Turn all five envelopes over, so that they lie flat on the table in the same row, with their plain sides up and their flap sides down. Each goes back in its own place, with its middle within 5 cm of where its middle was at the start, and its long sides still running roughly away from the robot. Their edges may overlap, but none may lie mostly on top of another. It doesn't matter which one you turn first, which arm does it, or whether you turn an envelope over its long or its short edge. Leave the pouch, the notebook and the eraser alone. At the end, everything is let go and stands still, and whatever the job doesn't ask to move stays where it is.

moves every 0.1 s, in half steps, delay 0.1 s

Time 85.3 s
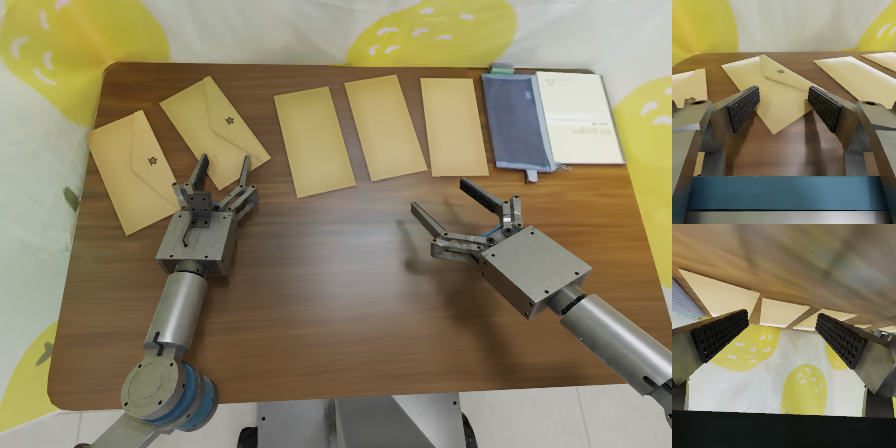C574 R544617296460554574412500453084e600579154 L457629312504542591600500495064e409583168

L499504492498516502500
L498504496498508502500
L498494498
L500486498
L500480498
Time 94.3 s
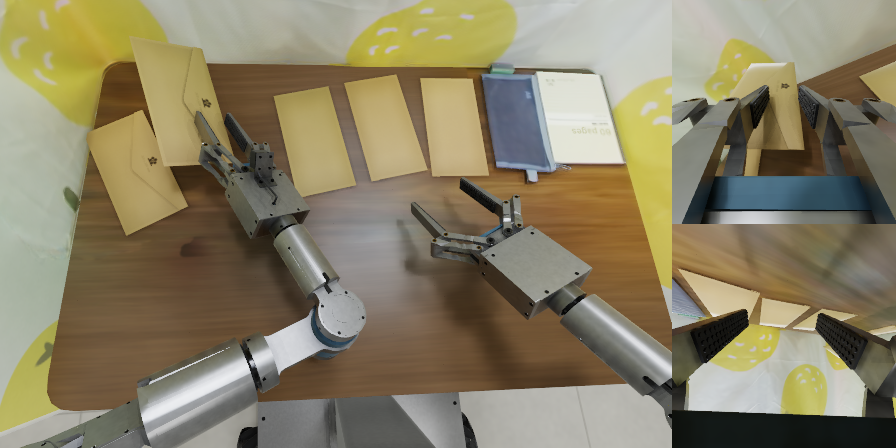C574 R544617296460554574412500453084e600579154 L455612322445519582571563533040e438579211

L500490498484508533500
L500490498484510531500
L502492498482510533500
L502492498482508535500
L504490498482510535500
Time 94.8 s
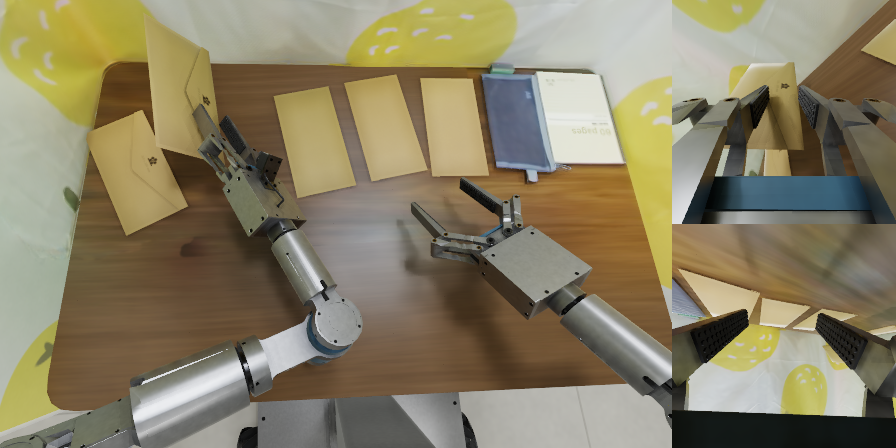C574 R544617296460554574412500453084e600579154 L455610321447516583548586515040e436578213

L506490498482510537500
L506492498481510539500
L506494498479512539500
L506494498479510539500
L506494498481510539500
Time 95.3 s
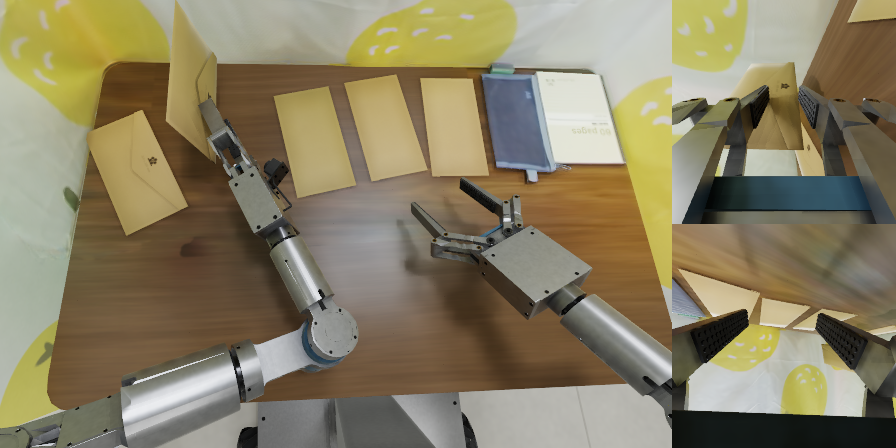C574 R544617296460554574412500453084e600579154 L457608321450513586513599493040e433577215

L508496499484510535500
L506498498484508533500
L506498498484508533500
L504498498484506531500
L504500498484506529500
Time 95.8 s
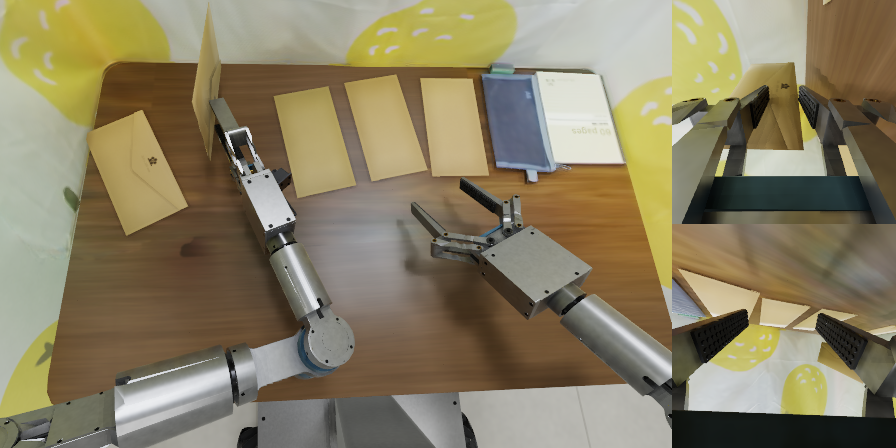C574 R544617296460554574412500453084e600579154 L459607320453512588480595477040e431576217

L504500498486506529500
L502500498486504527500
L502500498486504527500
L500500500493502516500
hold
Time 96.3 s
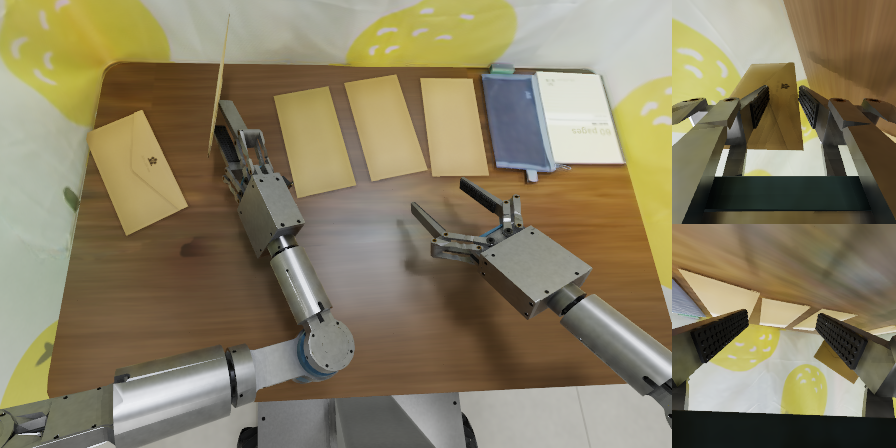C574 R544617296460554574412500453084e600579154 L460607320454511588457584467040e431575218

hold
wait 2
L500500498498502502500
L502500498496502504500
L502500500493502510500
L504502498491502515500
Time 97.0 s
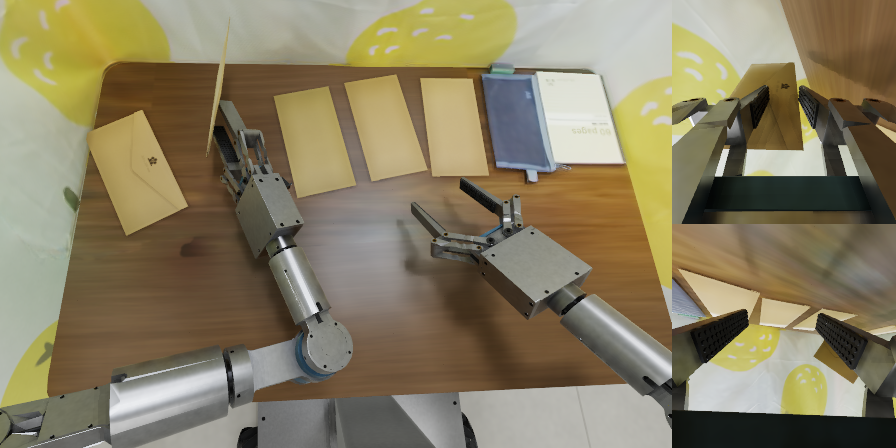C574 R544617296460554574412500453084e600579154 L460607320455512588454582465040e430574219

L506502496489504519500
L508500499486506523500
L506500498484506527500
L508500499482506531500
L508502499484508531500
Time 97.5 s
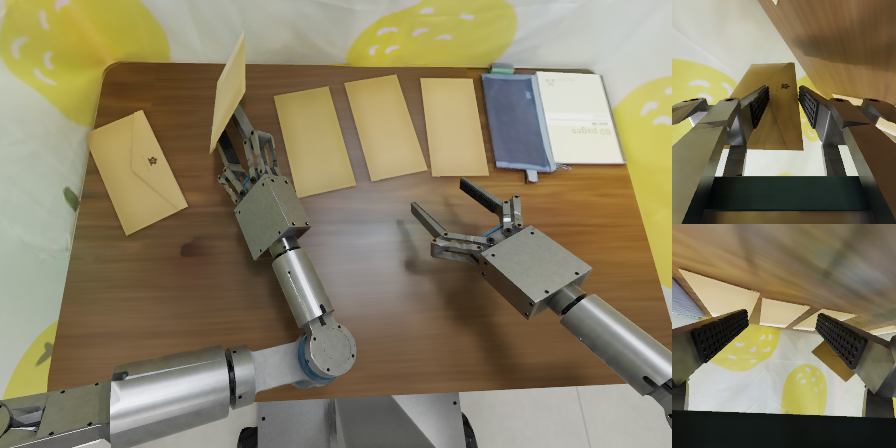C574 R544617296460554574412500453084e600579154 L462608319456514589435563458040e430573221

L508502499484508531500
L506500500484506531500
L506500502486506531500
L504500502486506529500
L502500502488504525500
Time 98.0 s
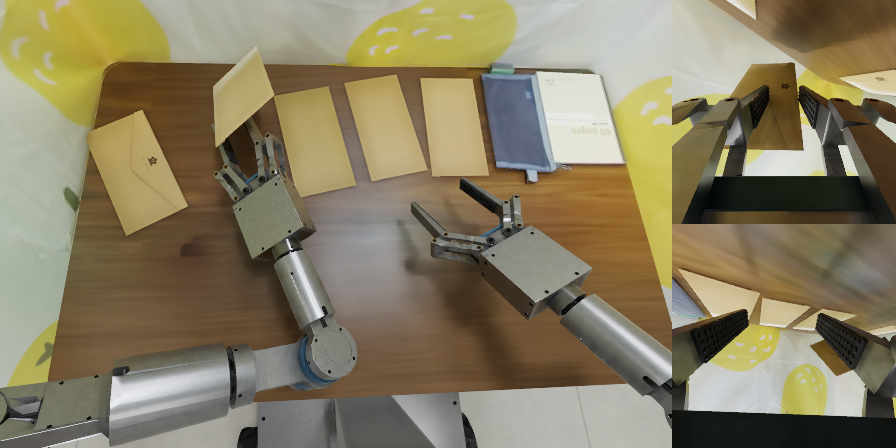C574 R544617296460554574412500453084e600579154 L463608319457514589418535455040e431571223

L498502502488502523500
L498504502488502523500
L494504502491502519500
L492504501491500517500
L490504503491498515500
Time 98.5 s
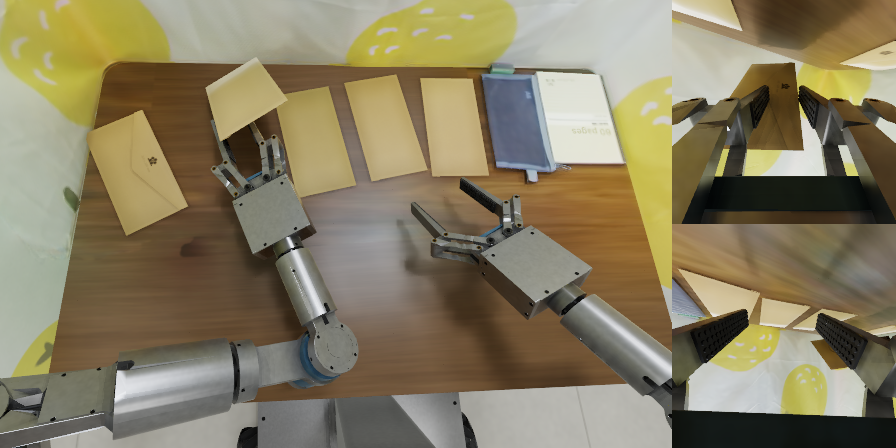C574 R544617296460554574412500453084e600579154 L462609320455514588412513454040e431570225

L486506501491498513500
L484508501493498512500
L480510501493496510500
L478510499491494507500
L476510498492494505500
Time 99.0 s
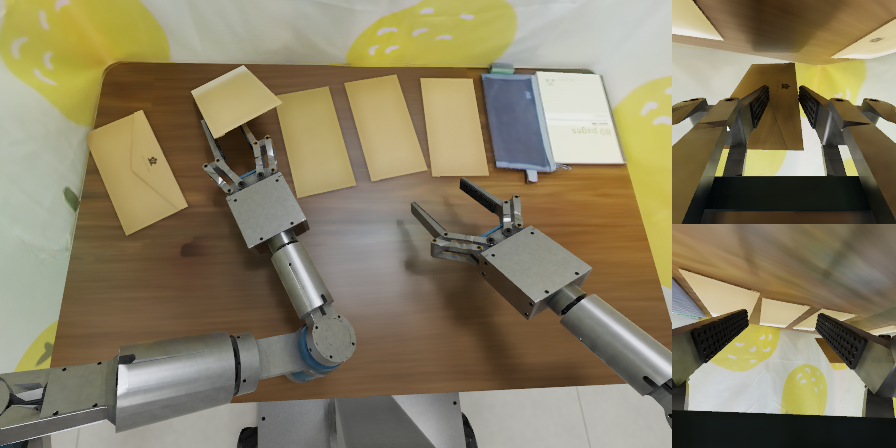C574 R544617296460554574412500453084e600579154 L457611320451515586413501450040e432569226

L478510499494494502500e495506492
L480510497496494500500e495508490
L484508497
L486508497498496500500
L490506497
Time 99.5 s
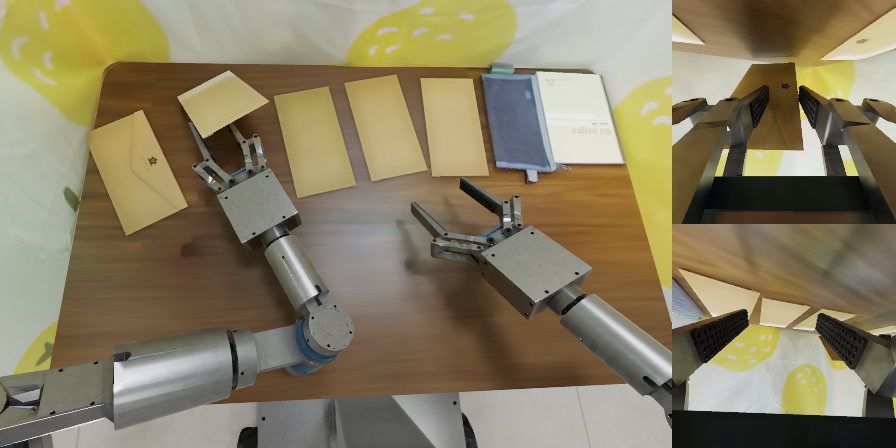C574 R544617296460554574412500453084e600579154 L452612320447517583416499446040e431570225

L494504498
hold
hold
hold
hold
L498502504498500500520
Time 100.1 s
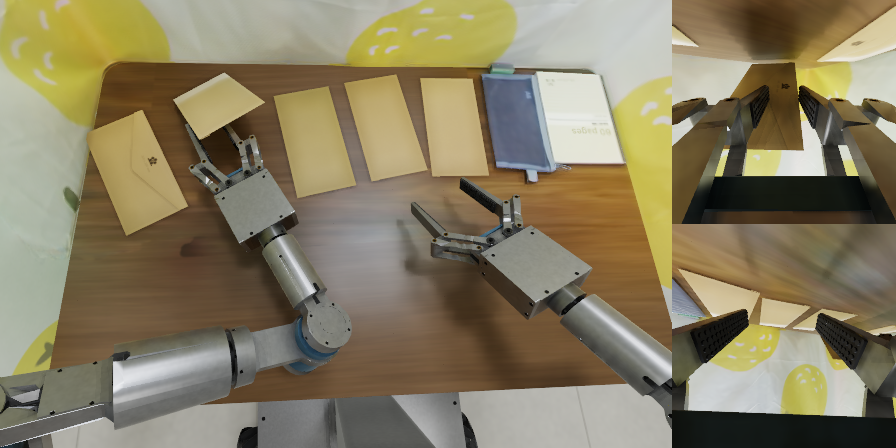C574 R544617296460554574412500453084e600579154 L452613320446517582416499446040e431570225

L497504508498500500520
L494516496490496493514
L493530482481492487500
L494540470473490480500
L493546461470488476500
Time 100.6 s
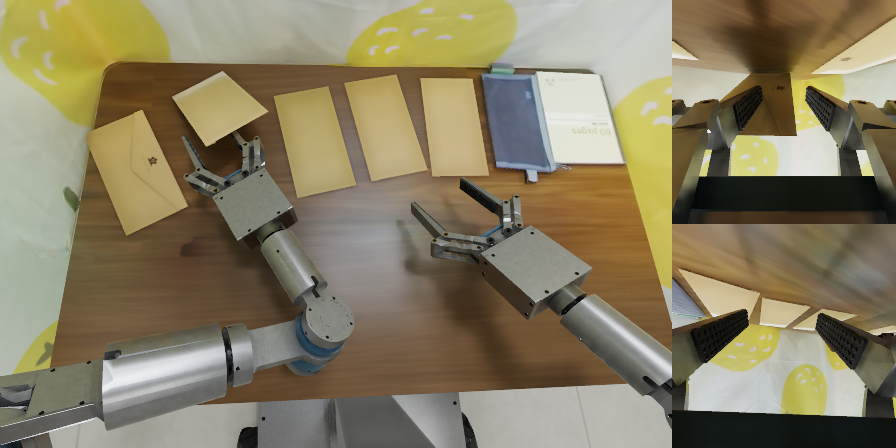C574 R544617296460554574412500453084e600579154 L450619317445533577419499442058e429570225

L493538459473486478500
L495530460477488480500
L499524456483492485500
L499518452487494489500
L505512448492496493500
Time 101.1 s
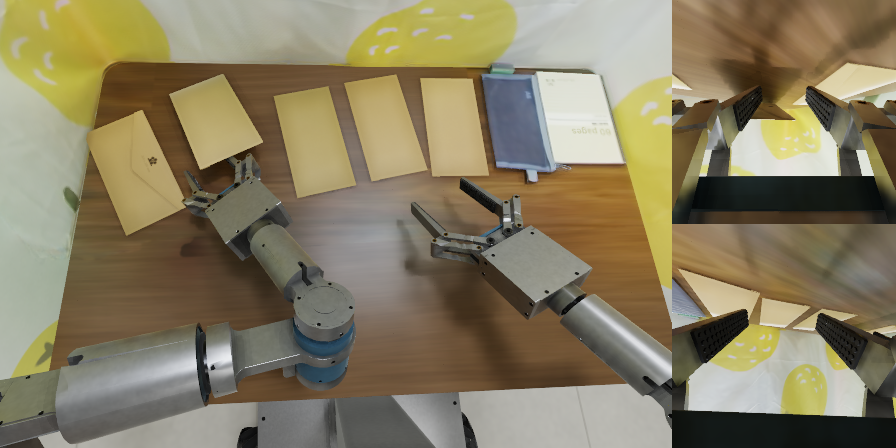C574 R544617296460554574412500453084e600579154 L449626305446556562425500434058e427571222

L511504449
L520502441
L524502437
L514502465
L503502492
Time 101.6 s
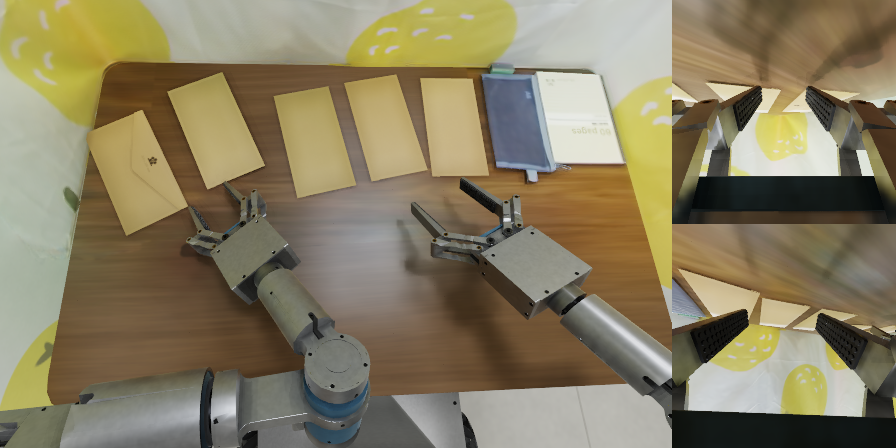C574 R544617296460554574412500453084e600579154 L453628291446557561425499434058e428575218

hold
hold
L502482500503492492500
L504466500505486484500
L506448504510476469500
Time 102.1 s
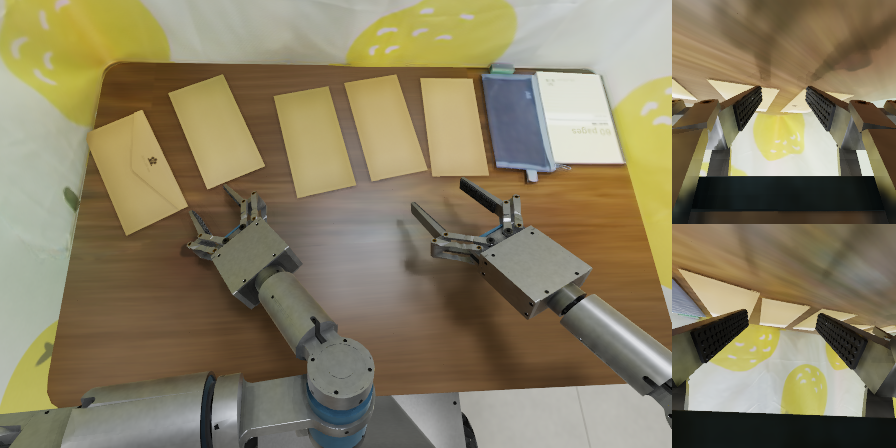C574 R544617296460554574412500453084e600579154 L453624292445559559429505430058e428575217

L504434506515466455500
L499432508522456443500
L495438510526448438500
L487452511528440436500
L483464511528436434500
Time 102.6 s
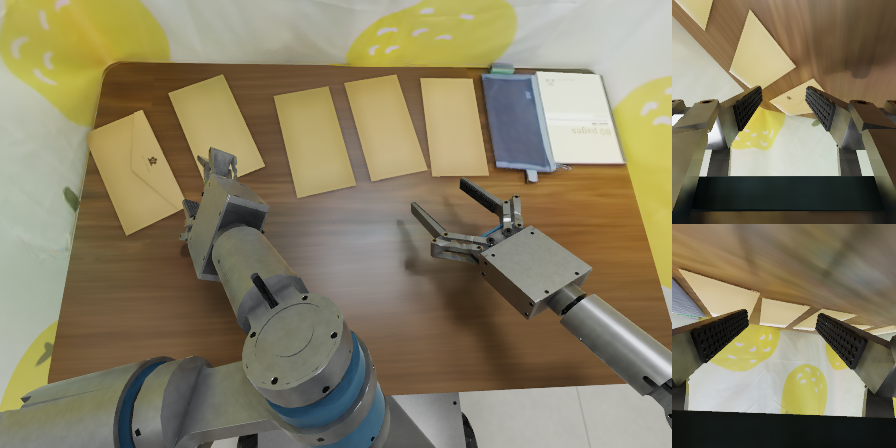C574 R544617296460554574412500453084e600579154 L452608294457573552481549415058e430576216

L479478513528434434500
L475488514528430436500
L469500514530426440500
L467508516532426442500
L463518514534428446500
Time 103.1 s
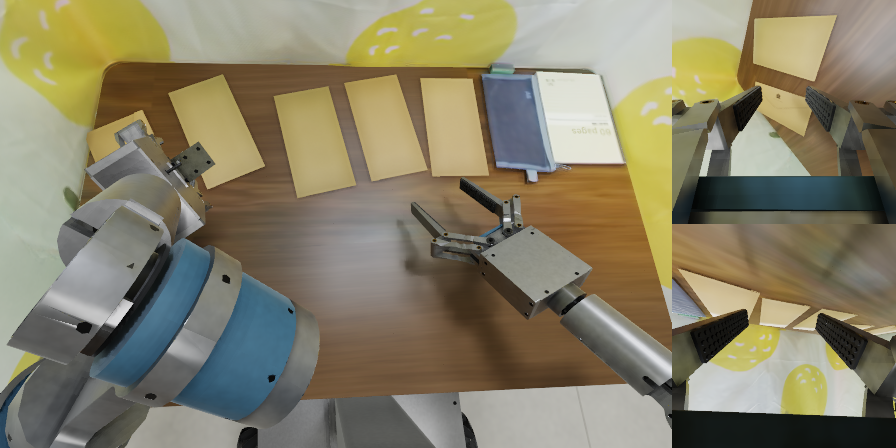C574 R544617296460554574412500453084e600579154 L445605298469581551566557450058e435581205

L461526513537428450500
L461534511541434457500
L459538511547438459500
L459546509554446467500e480518378
L461550509558452476500e476510378
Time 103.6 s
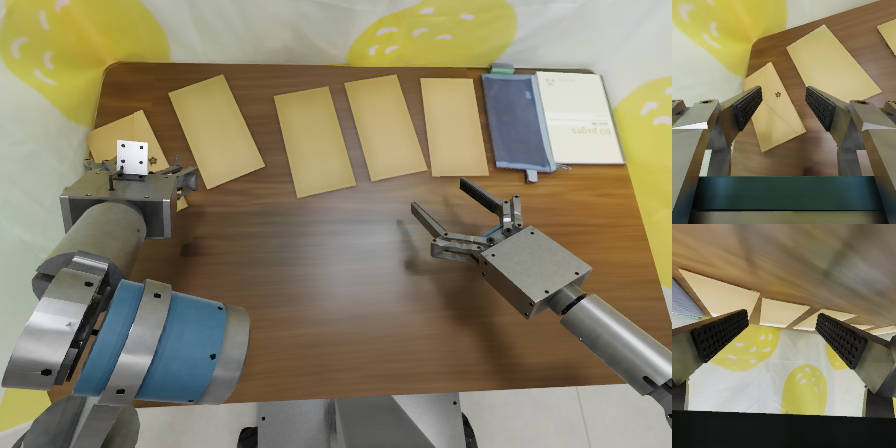C574 R544617296460554574412500453084e600579154 L434613303466568565594524523058e437587184

L468548506555464488500
L476544504550474497500
L486532503534486504500
L492522501519494509500
L496514504510496505500
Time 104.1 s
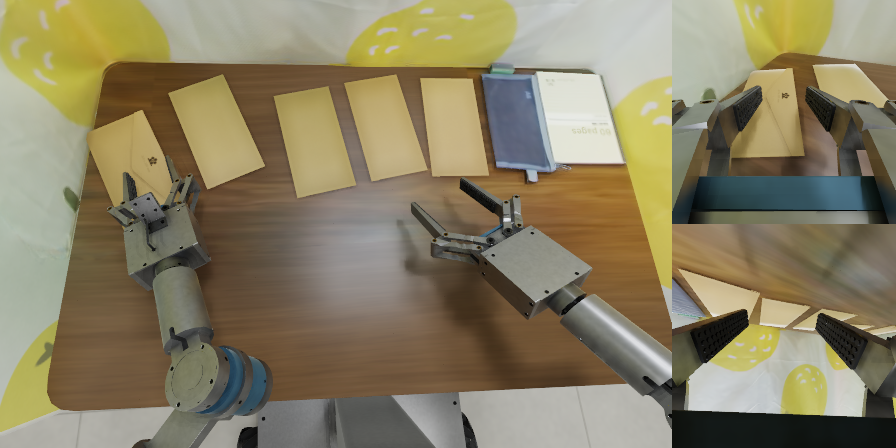C574 R544617296460554574412500453084e600579154 L428623304452541578586504551058e434588166

L500516500
L502512500
L500510500
L500504500
hold
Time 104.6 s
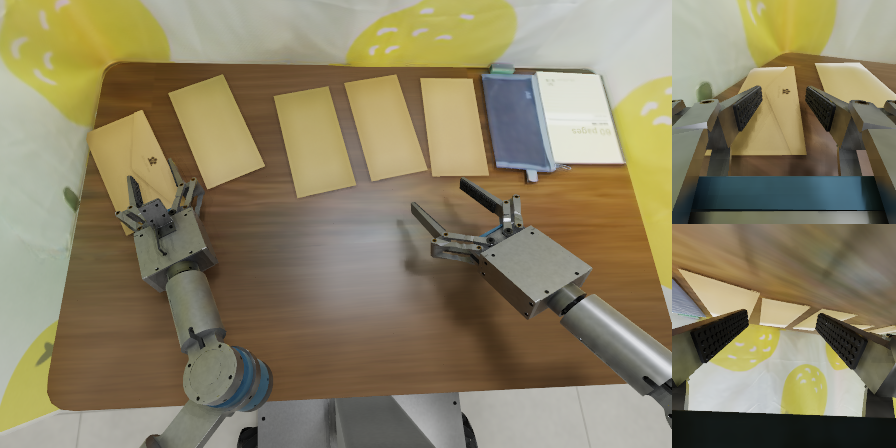C574 R544617296460554574412500453084e600579154 L428626304452540578586505551058e434588166

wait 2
L500504504500498500500
L502508506502496498500
L502510504
L502512502
L500514500
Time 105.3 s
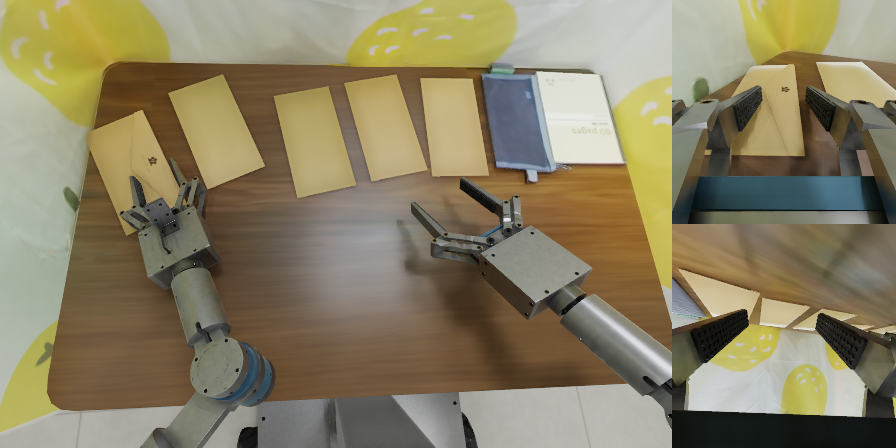C574 R544617296460554574412500453084e600579154 L428628305451540577585504552058e434588168

L500514500
L502506498500500500477
L504500494498500500477
L502500494498500500486
Le490500503
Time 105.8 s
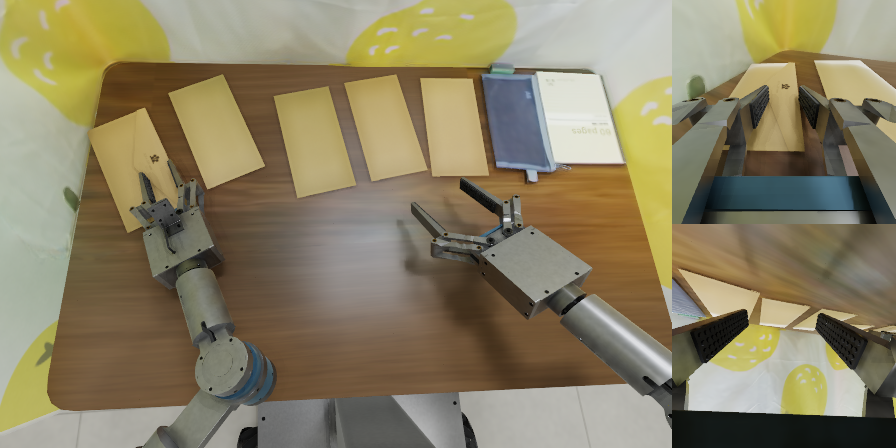C574 R544617296460554574412500453084e600579154 L429629305451540578585504552040e434588168

Le490500505
hold
L500502500500500500506
hold
hold
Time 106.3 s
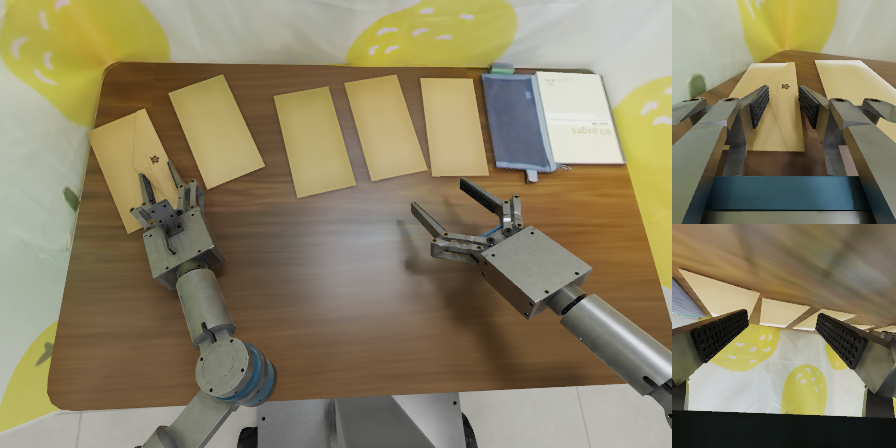C574 R544617296460554574412500453084e600579154 L429629305451540578585503552040e433588168

hold
L500500500
L502498502
L502496502
L502494504502500502500
L502494504
L500492502
L502492500
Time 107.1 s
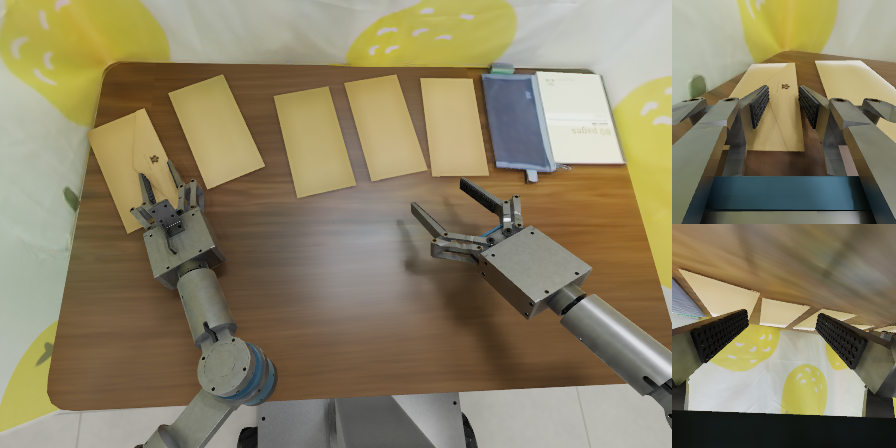C574 R544617296460554574412500453084e600579154 L429629305450539577585504552040e434588169

L504492500
L504492500
L504492500
L502496500
Le490500503
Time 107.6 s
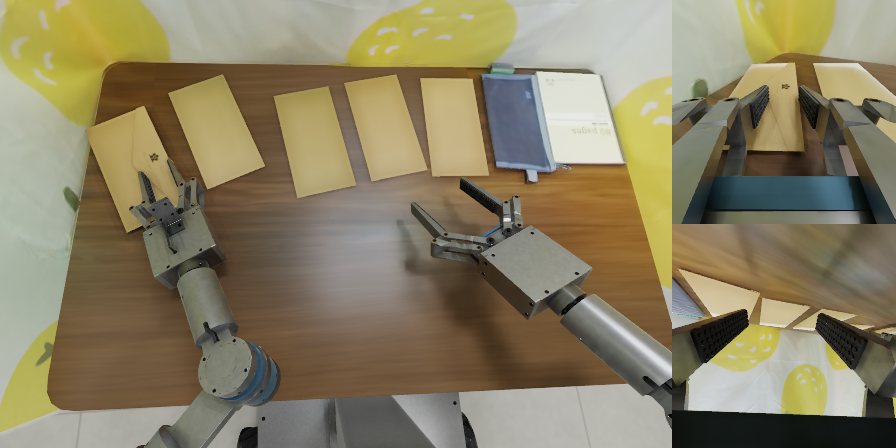C574 R544617296460554574412500453084e600579154 L429627305450539577585504552040e434588169

Le490500503
hold
hold
hold
L500496500502502502500
L500496500500502504500
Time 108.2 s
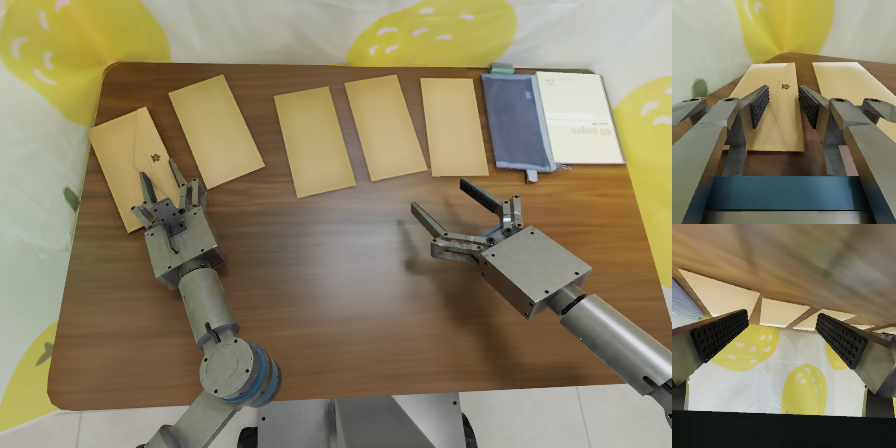C574 R544617296460554574412500453084e600579154 L430627305450538578585505552040e433588169

L500496498497502508500
L502492500497504510500
L502488500497506514500
L502488498497506518500
L502486498495508520500
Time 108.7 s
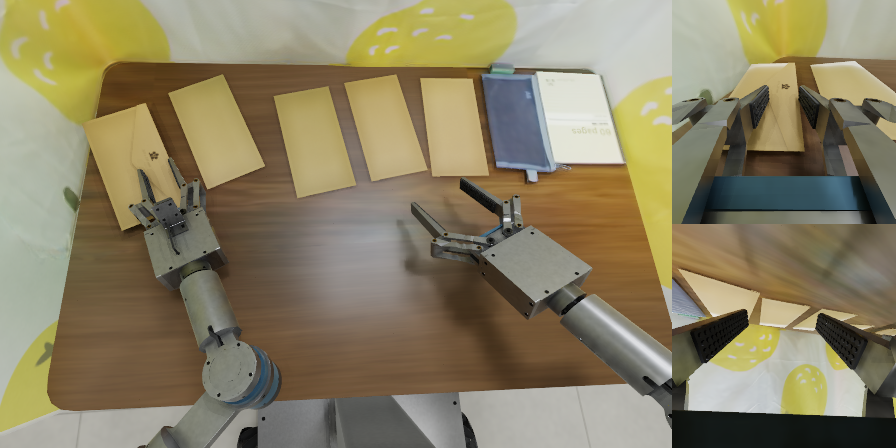C574 R544617296460554574412500453084e600579154 L430625305449536579586515549040e432588169

L502486498495508522500
L500486498495508522500
L502488498493508522500
L502488498492508524500
L502486500492508524500
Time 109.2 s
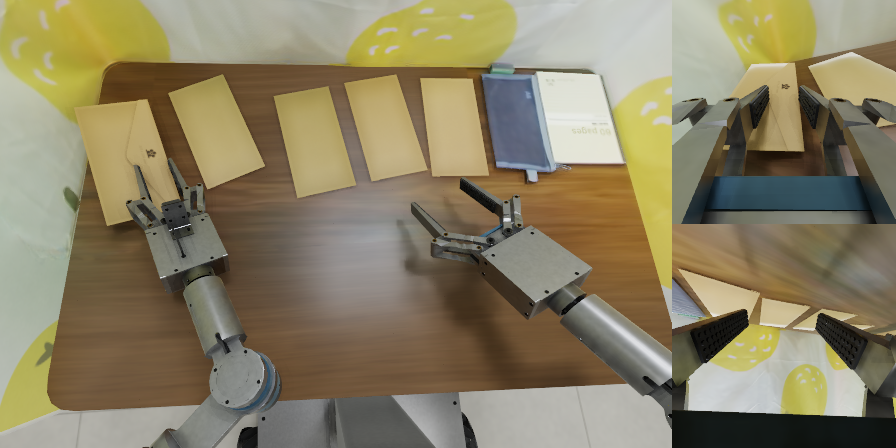C574 R544617296460554574412500453084e600579154 L431621304448531580584536540040e431588170

L500486500490508525500
L500486498490508527500
L500486498490510527500
L500486498488510529500
L500486498488510529500
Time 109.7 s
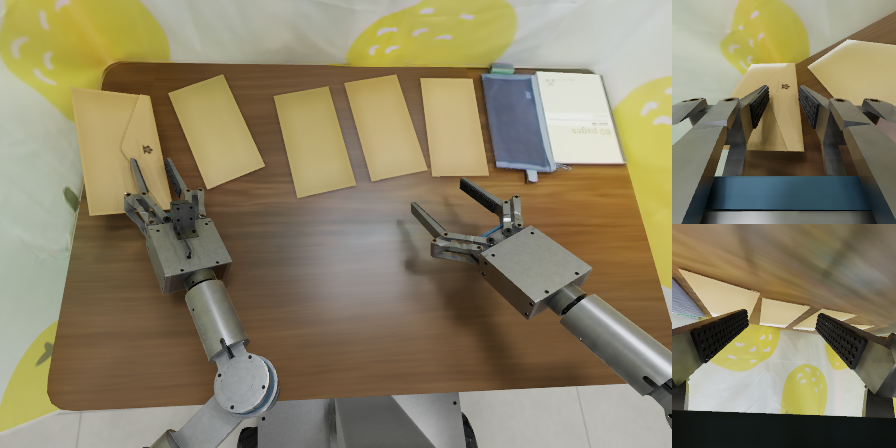C574 R544617296460554574412500453084e600579154 L430618304448526581574561528040e429587171

L500486500488510531500
L500488500486508533500
L500486500486508531500
L500486498486510533500
L498488498486510535500
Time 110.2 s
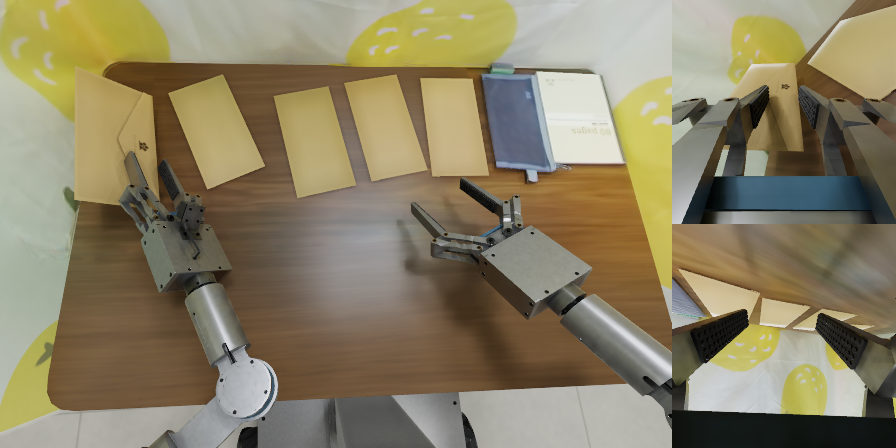C574 R544617296460554574412500453084e600579154 L431615303448521583553584512040e427587171

L498488498484510535500
L498488500482510535500
L498488500484510535500
L498488498484510537500
L496490498481510539500
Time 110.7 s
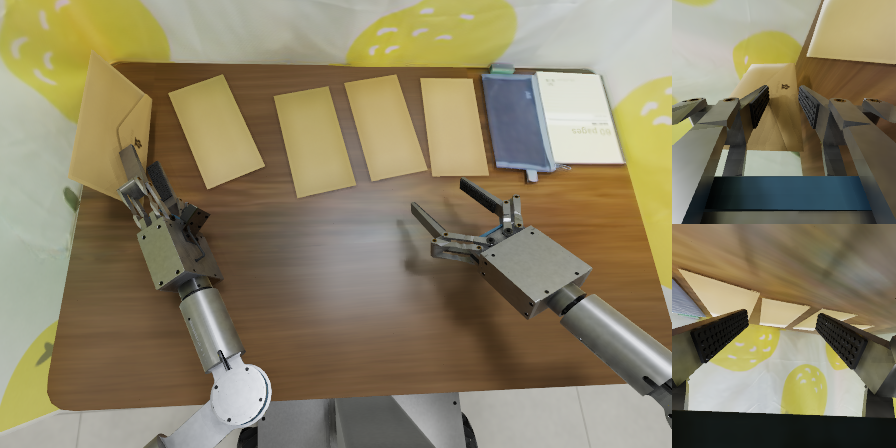C574 R544617296460554574412500453084e600579154 L430612303449517584521598492040e423587172

L496490500482510537500
L496490500482510537500
L496490498482510537500
L496492498482510537500
L494494498482508537500
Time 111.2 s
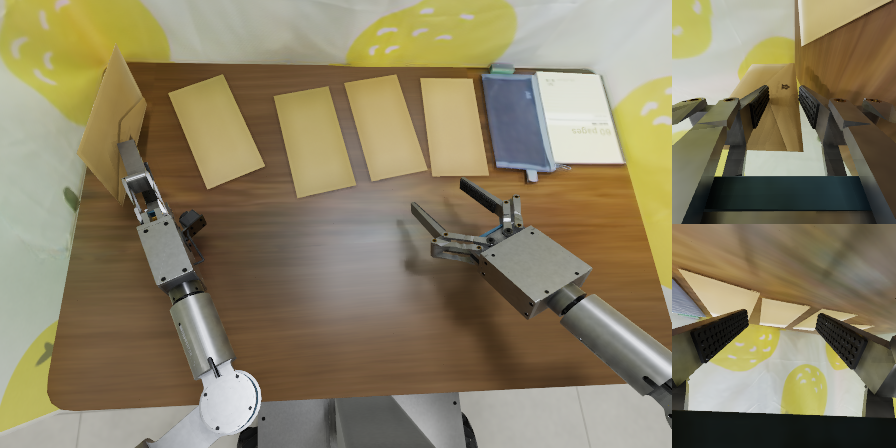C574 R544617296460554574412500453084e600579154 L429609303451515586484595474040e418586172

L494494498481508539500
L494494498482510537500e473494508
L492494497482510535500e471492508
L492496497482508535500
L494498498482508535500
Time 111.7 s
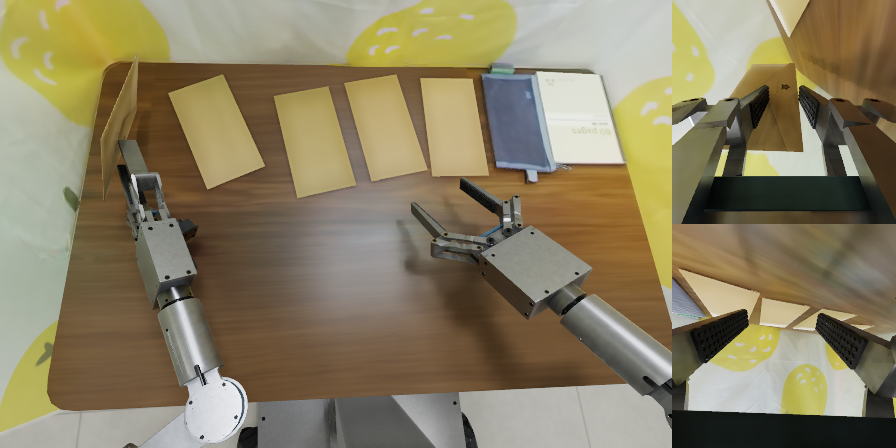C574 R544617296460554574412500453084e600579154 L427608302452514587450577460040e413584173

L494498500484508533500
L492498497484508533500
L492500497482508533500
L492502497484506529500
L492502497486506527500
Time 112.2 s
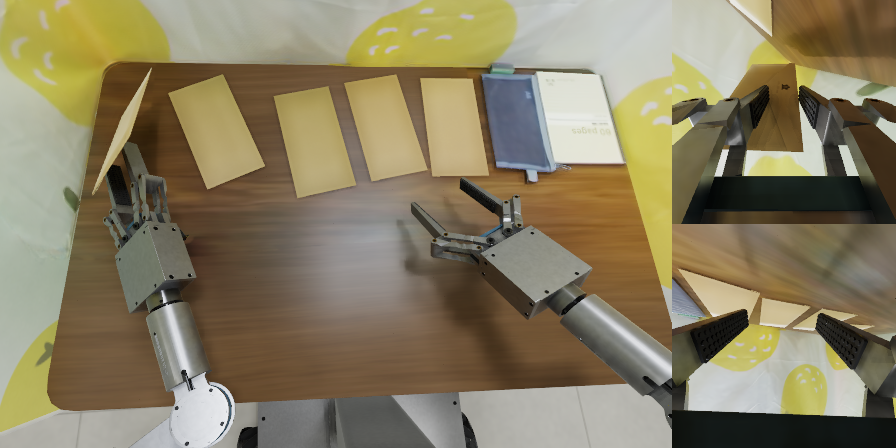C574 R544617296460554574412500453084e600579154 L425608302454514588427550453040e409583173

L494502498484506527500
L492504497484506525500
L492506499486506523500
L492506499489506521500
L492506497489506519500
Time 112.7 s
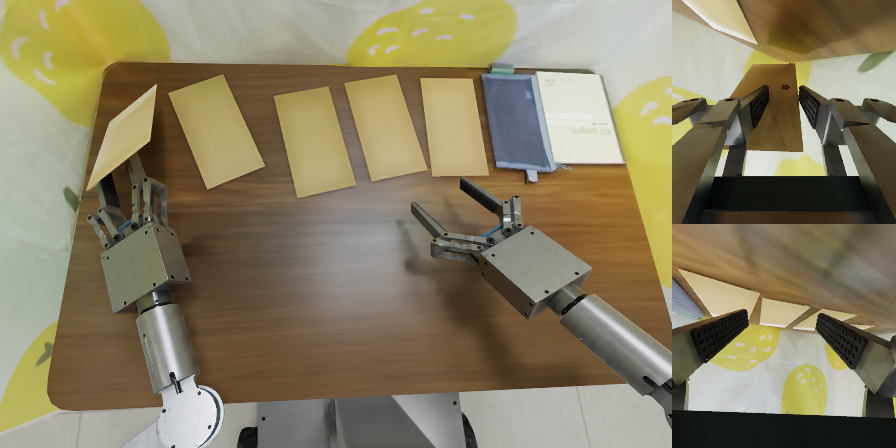C574 R544617296460554574412500453084e600579154 L423609301455516588416524452040e405582173

L494508498489506519500
L494510498489506517500
L494510498489506515500
L492510497491504513500
L494508498493504510500
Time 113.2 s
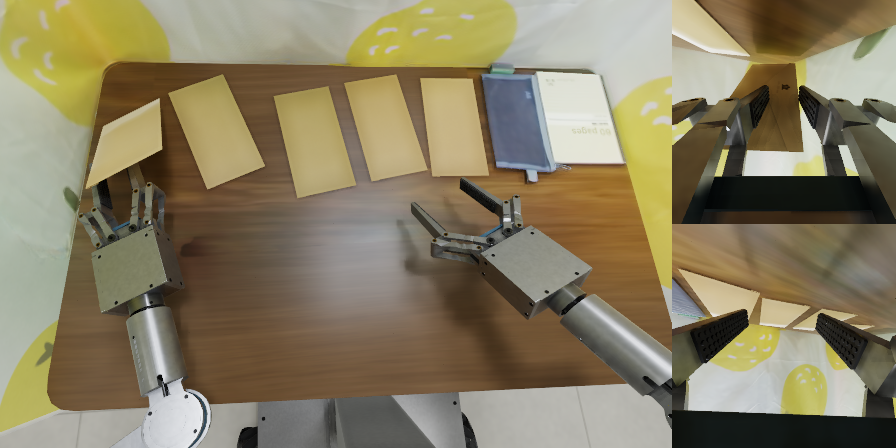C574 R544617296460554574412500453084e600579154 L421611301457518588411506455040e402580173

L496508498495504508500
L496506498496502506500
L498504500
L498504500498502502500
hold
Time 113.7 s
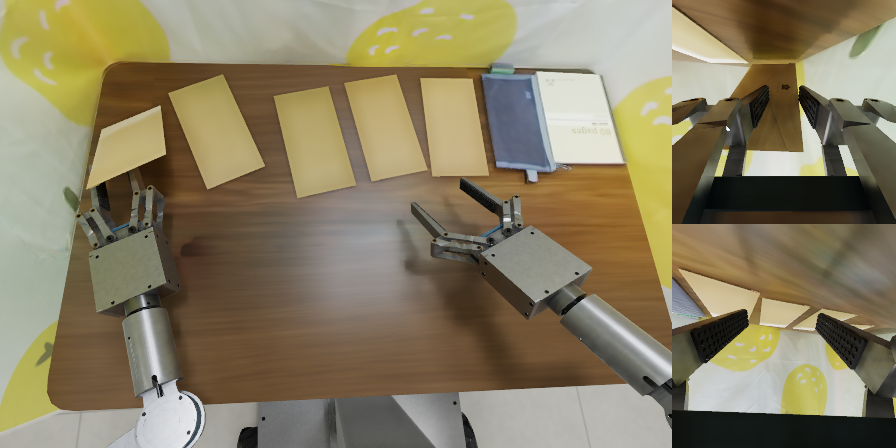C574 R544617296460554574412500453084e600579154 L420613301458519588410500457040e400580173

hold
hold
hold
L500502502500500500520
L497502508500500500520
L494516496490498495514
